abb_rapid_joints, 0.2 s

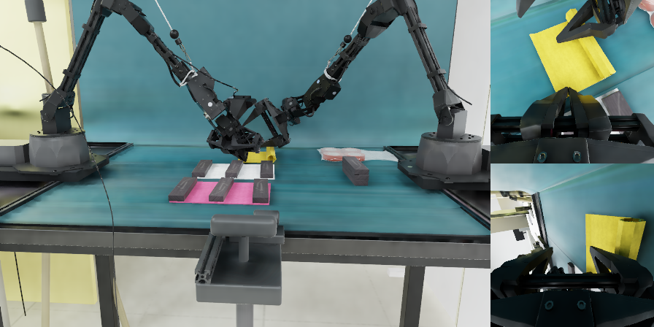R joints -40 27 22 -66 -32 134, 262 9 63, 9 86 -50, -5 -50 -87, 65. L joints 6 28 22 76 39 -122, 173 21 15, 65 -30 -70, -41 -91 1, 0. Camera -936 -62 265, 97 7 -23, 7 -100 0
T_ROB_R: MoveAbsJ [-39.8,27.1,22.0,-65.9,-32.1,133.6], vmax, fine, tool0;
T_ROB_R: g_MoveTo 65.1;
T_ROB_L: MoveAbsJ [5.8,27.9,22.1,75.5,38.8,-122.1], vmax, fine, tool0;
T_ROB_L: g_MoveTo 0.0;

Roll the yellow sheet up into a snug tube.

T_ROB_R: MoveAbsJ [-38.4,26.9,19.7,-69.9,-30.0,139.0], vmax, fine, tool0;
T_ROB_R: g_MoveTo 67.0;
T_ROB_L: MoveAbsJ [6.1,28.4,22.2,74.7,38.9,-121.5], vmax, fine, tool0;
T_ROB_L: g_MoveTo 0.2;
